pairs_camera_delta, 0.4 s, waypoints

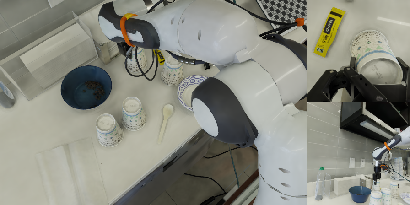R -66 -188 988, 0 46 89, -63 69 -36, 66. Camera 882, 0 -45 -89

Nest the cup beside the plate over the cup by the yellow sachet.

position x=+9 y=-29 z=-79 rotation rx=+2.5 ry=-1.5 rz=+1.9 grip=-1
